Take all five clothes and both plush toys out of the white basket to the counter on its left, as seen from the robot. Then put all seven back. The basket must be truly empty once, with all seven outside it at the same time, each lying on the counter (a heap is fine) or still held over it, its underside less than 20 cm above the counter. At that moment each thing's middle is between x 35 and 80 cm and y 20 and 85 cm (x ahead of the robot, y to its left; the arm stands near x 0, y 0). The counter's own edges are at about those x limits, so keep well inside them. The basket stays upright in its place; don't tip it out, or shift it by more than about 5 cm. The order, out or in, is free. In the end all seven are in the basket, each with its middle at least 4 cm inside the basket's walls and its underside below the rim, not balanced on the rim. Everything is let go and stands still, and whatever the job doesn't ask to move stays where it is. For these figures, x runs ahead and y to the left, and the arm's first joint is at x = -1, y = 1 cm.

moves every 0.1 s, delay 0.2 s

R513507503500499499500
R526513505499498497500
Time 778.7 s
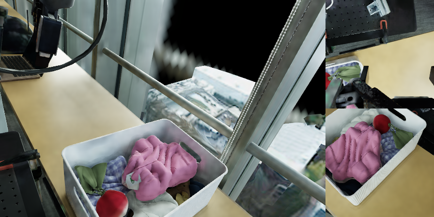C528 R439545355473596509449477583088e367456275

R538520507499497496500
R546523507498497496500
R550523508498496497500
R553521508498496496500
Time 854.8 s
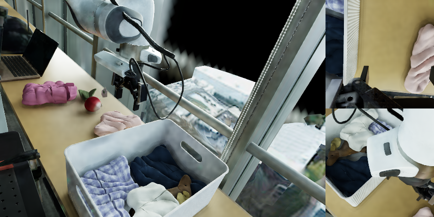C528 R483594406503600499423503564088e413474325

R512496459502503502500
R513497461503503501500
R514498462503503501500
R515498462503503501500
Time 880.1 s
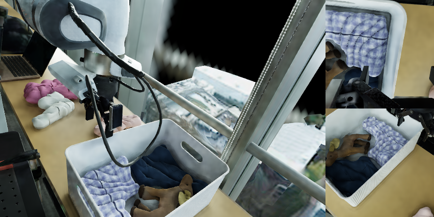C528 R473593363502600498425502566088e398459302

R537509478502504502500
R535516482503503502500
R532522487503502502500
R527524493
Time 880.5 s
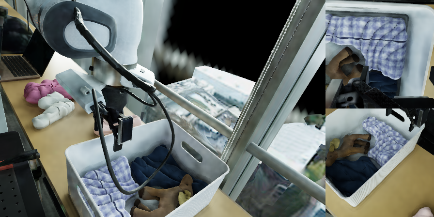C528 R481593354502600498429502570088e401459301

R521519499
R518518503502499501500
R516516505
R515516505502500501500
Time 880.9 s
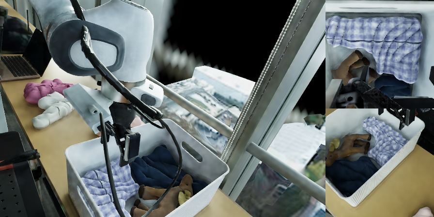C528 R486598350501600499431502572088e405461303

R515516504
R515515503
R515514503
R514514504
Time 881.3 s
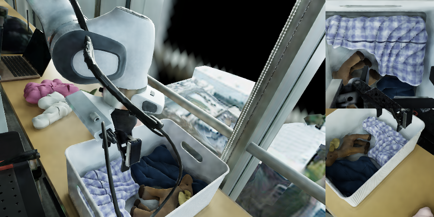C528 R487602349501600499431502573088e407462304

R514513504
R513511505
R512509506
R511507506
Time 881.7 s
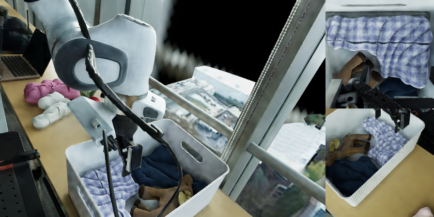C528 R488604348501600498432502573088e409463305

R510505507
R510505507
R509505506
R506504504
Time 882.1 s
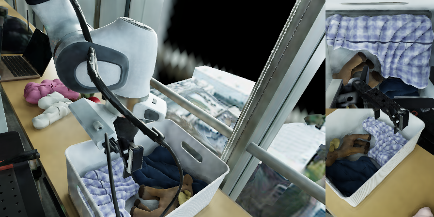C528 R489605349501600499431501573088e410464305

R503503503
R500501503
R498499502
R498498501
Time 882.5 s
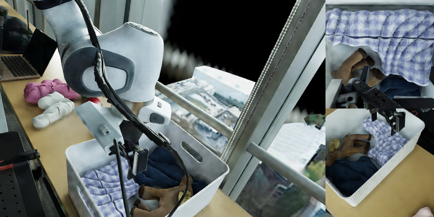C528 R491606350500600500431500572088e412465306

R498498499
R499498499
R499498499
R498498499
R498498499
R498498499
R498498499
R498498499
R498498499
R498499499
R497500499
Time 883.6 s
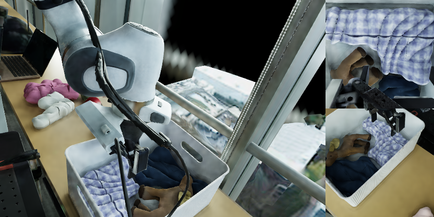C528 R492606350500600501430500572088e412465306

R497500499
R497500499
R498500499
hold
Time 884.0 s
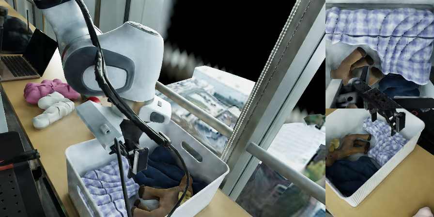C528 R491606350500600501430500572088e412465306

hold
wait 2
R499512499500502500500
R498524497500503500500
R498536497499504500500
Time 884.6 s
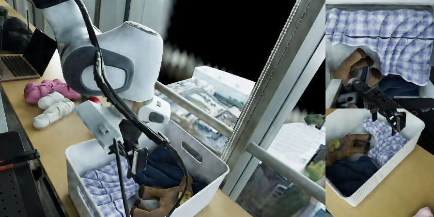C528 R491606350500600500430500572088e412465307

R500545497499504500500
R503549499500503500500
R505548501
R507538502
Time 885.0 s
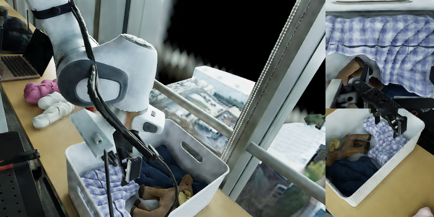C528 R488615348499600500433500574088e415467309

R508532503
R509527504
R510525505
R511523505
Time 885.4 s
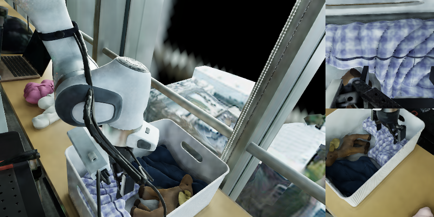C528 R487624347498600499434499575088e420471312

R511521505
R511520505
R511519505
R511519505
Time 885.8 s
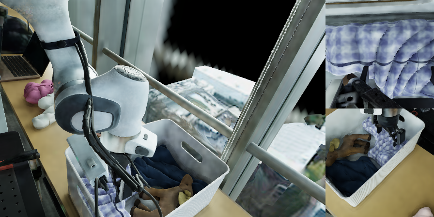C528 R487628347498600499434499575088e423474313

R511517504
R511516504
R510514505500500499460
R510514505500500499460
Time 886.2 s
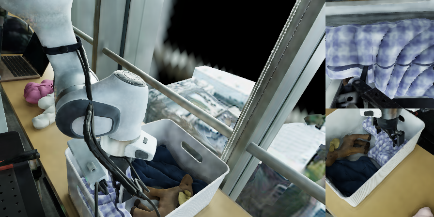C528 R487630347498600499434499575088e424475314

R510513505500500499460
R510513505500500498460
R510511505501500498460
R509510505501500498460
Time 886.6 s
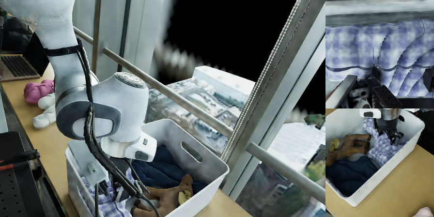C528 R488631347498600499434499575055e425476314

R507508504500500499460
R507505504500500499465
R507502504500500499475
R504500503500500499485
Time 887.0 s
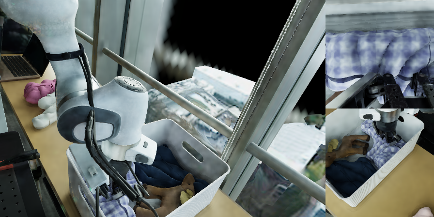C528 R489633348499600499434500575015e426477315

R501499501500500500489
R499499500500500500490
R499499500500500500490
hold
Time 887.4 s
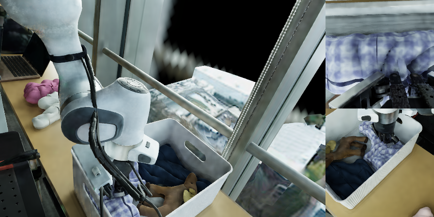C528 R490633349499600500434500575010e427478316

hold
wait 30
R500478499
R500457499
R500437499
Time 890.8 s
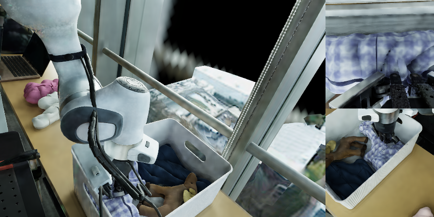C528 R490633349500600500434500575010e425476315

R499424499
R498419498
R495420496
R495423494
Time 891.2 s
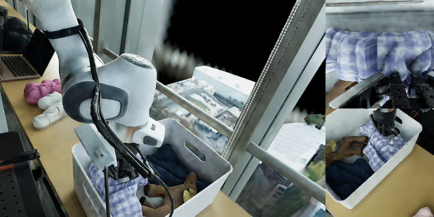C528 R491614350500600501434499575010e417469310

R495425493
R497426492
R498427492497500500490
R501426492497500500490
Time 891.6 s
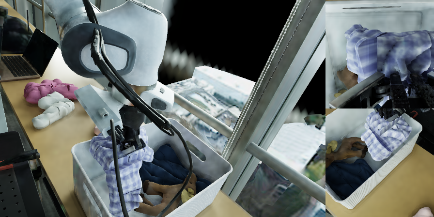C528 R490592350499600503434497575010e404461301

R504425493496501499490
R505425495496501499490
R506425498496501499490
R504434508495501499490
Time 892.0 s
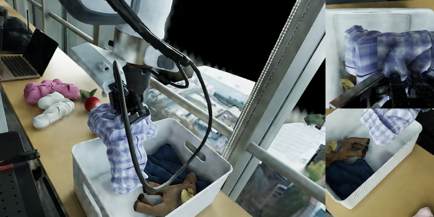C528 R488570350499600504432496574010e394457294

R503442517495500499490
R504463514495501499490
R507480507495502499490
R509493499494503499490
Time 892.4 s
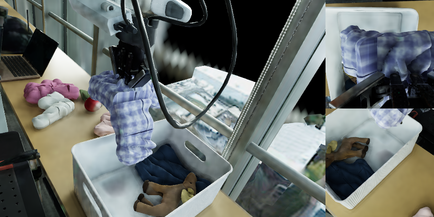C528 R486552355499600505431496572010e388455291

R510498495494503500490
R510498495494503500490
R510498497496502500490
R509499499497502499490
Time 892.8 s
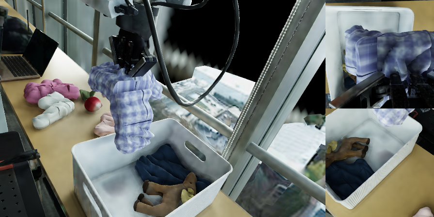C528 R486550355499600502431498573010e388455291

R506501500
R503501499
hold
hold
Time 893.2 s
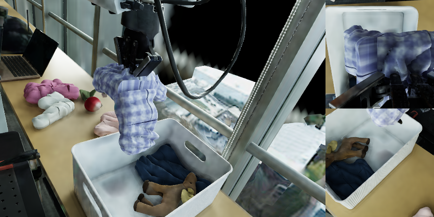C528 R488550355500600499433500574010e390456292

hold
hold
hold
hold
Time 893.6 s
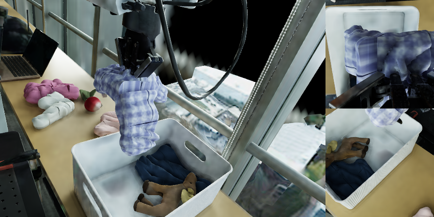C528 R489550355500600499433500574010e390456292

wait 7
R498501499
R498501499
R498501500
R499501500
hold
hold
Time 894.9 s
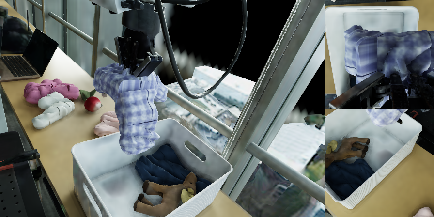C528 R488550355500600499433500574010e390456292

hold
hold
hold
hold
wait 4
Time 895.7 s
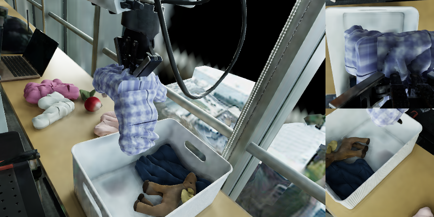C528 R488550355500600499433500574010e390456292

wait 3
R497498514500498500490
R494496528500497500490
R491495541501496500490
R491494549501496501490
R493496552500498501490
